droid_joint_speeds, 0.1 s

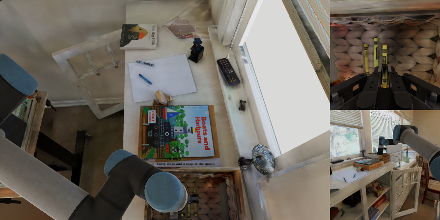R joints -214 -24 34 -109 -85 60, 844 -380 56, 18 -1 -98, -98 7 -18, 7. Camera 796 -423 800, 2 45 -89, 100 -6 -1

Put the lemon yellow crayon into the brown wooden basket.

[0.00, -0.01, 0.03, -0.01, 0.00, 0.00, 1.00]
